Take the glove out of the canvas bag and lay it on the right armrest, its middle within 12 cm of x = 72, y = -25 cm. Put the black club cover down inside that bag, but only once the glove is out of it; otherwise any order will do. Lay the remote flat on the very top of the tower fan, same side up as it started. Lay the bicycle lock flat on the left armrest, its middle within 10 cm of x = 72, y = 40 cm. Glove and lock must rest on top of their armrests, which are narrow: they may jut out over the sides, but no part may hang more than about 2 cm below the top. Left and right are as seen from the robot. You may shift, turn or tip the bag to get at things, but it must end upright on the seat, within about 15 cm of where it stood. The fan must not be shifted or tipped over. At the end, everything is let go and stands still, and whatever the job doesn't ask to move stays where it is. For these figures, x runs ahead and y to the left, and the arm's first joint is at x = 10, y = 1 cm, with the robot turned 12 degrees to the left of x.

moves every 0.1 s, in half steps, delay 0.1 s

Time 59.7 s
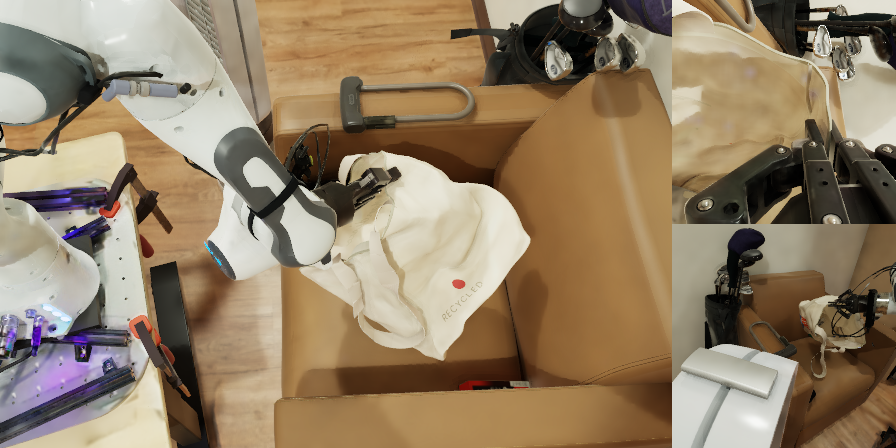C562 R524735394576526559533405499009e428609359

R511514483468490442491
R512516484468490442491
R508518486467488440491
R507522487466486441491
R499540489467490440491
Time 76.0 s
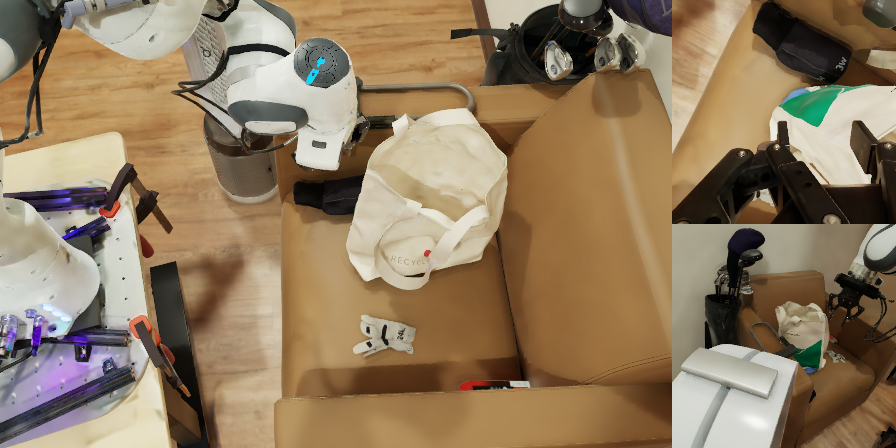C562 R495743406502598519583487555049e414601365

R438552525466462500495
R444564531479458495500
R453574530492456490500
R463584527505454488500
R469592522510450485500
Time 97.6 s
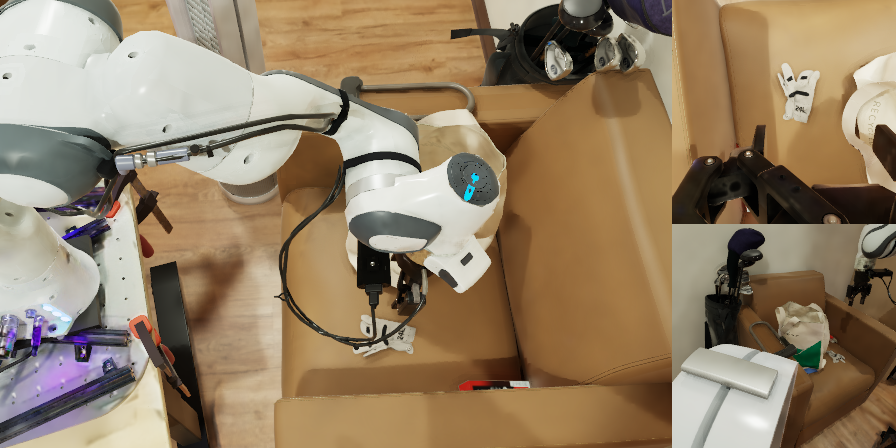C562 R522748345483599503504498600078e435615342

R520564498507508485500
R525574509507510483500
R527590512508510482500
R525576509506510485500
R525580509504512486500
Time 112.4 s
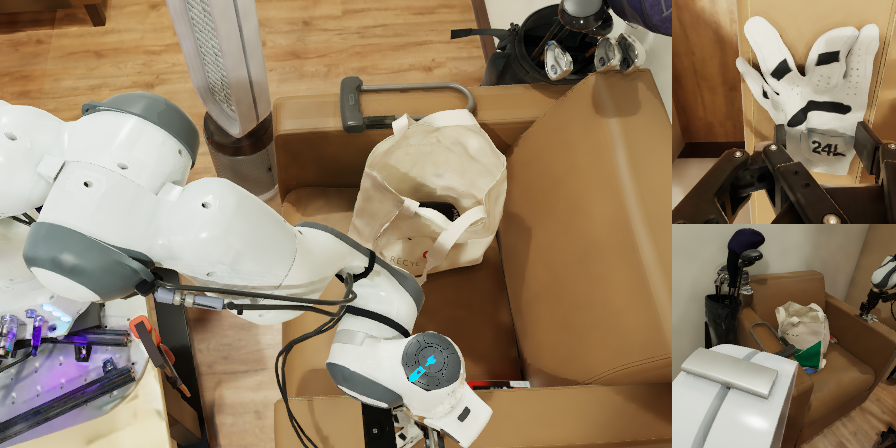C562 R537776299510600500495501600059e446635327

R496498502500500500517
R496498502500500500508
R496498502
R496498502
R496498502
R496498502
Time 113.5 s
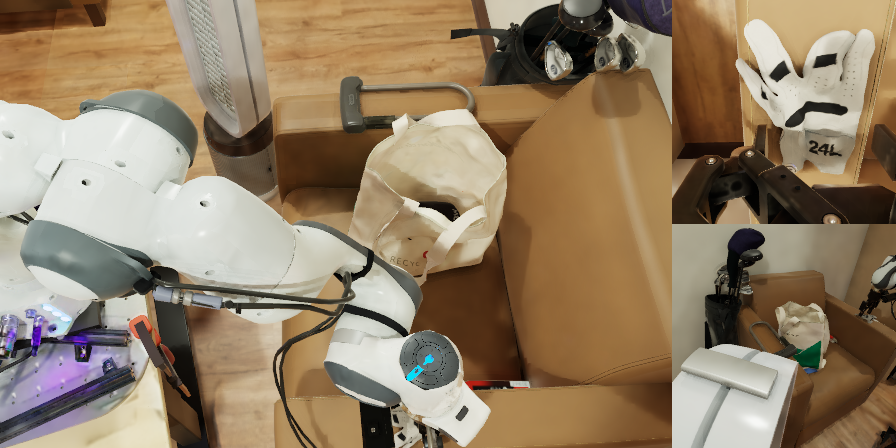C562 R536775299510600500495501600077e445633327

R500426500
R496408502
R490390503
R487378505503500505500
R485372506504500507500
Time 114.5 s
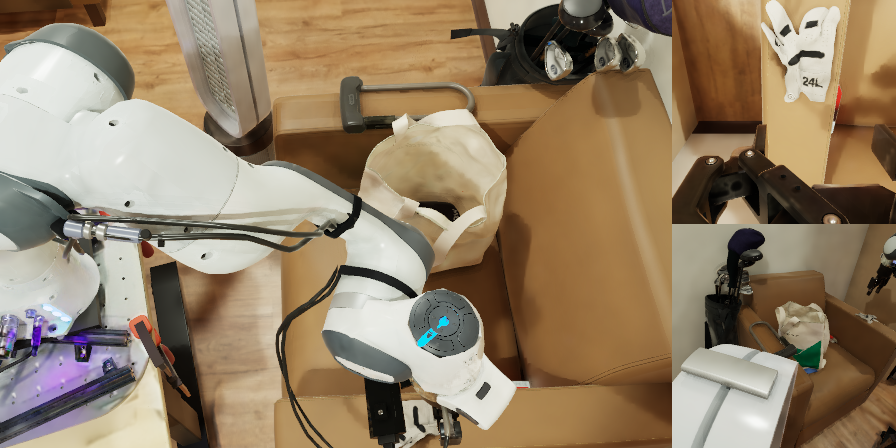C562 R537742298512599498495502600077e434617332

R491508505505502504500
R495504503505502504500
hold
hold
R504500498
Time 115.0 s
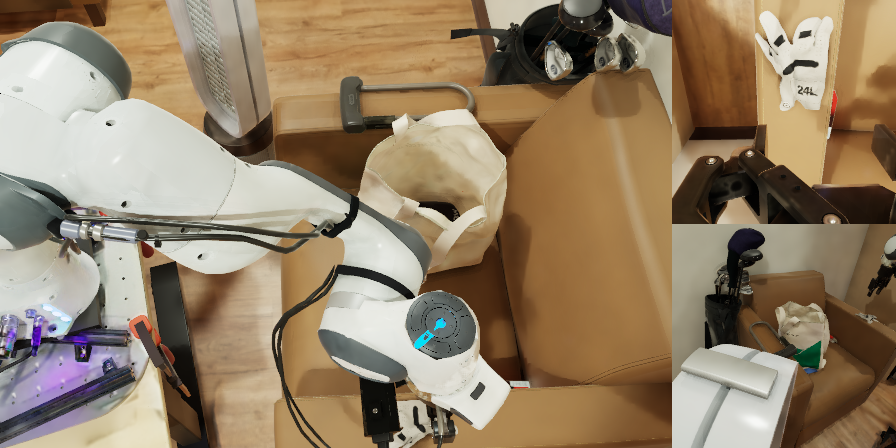C562 R535743299510599500495500600077e433616331

R506498499
R508498498
R508500498
R506502499
R504504498
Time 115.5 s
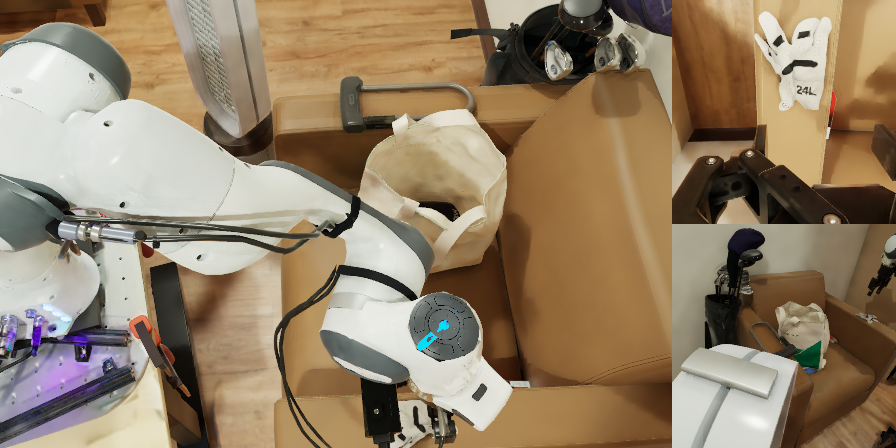C562 R536742299510600501495500600077e433616331

R502506499
R502506499
R502504499
hold
hold
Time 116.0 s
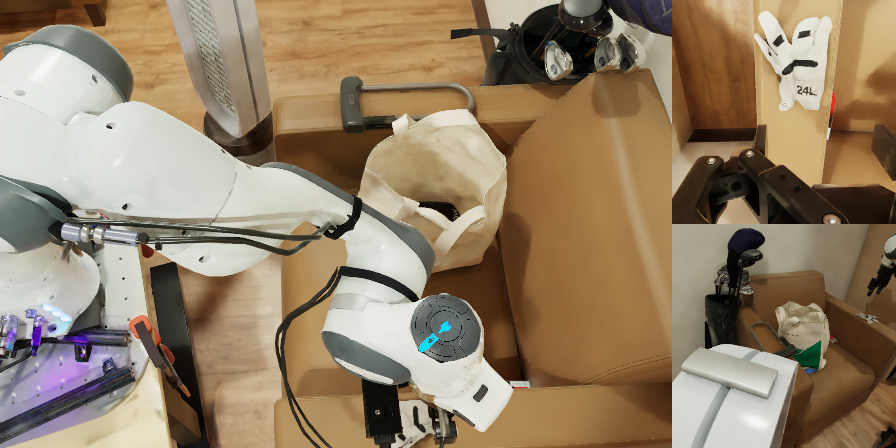C562 R536743299509600501495500600077e433617331

hold
hold
hold
hold
hold
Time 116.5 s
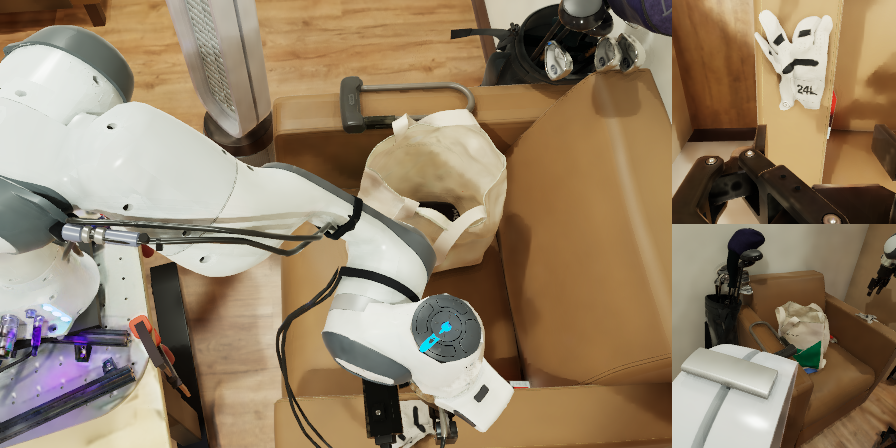C562 R536743299510600501495500600077e434617331

hold
hold
hold
hold
hold
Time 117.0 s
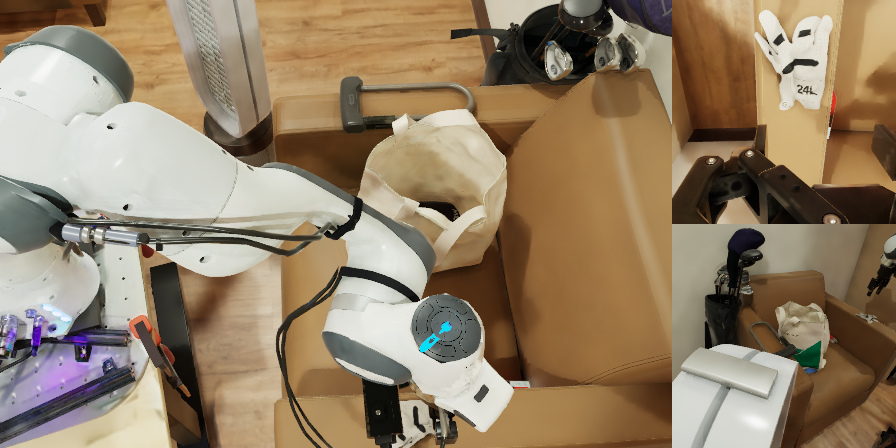C562 R536743299510600501495500600077e434617331

hold
hold
hold
hold
hold
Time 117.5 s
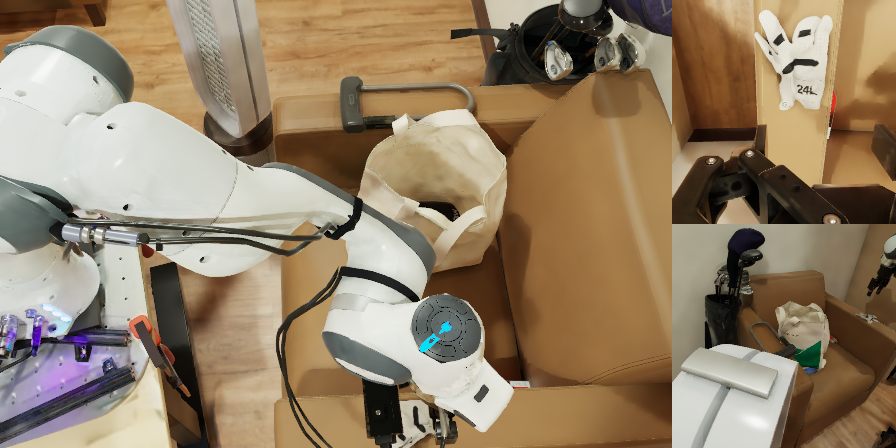C562 R536743299510600501495500600077e434617331

done
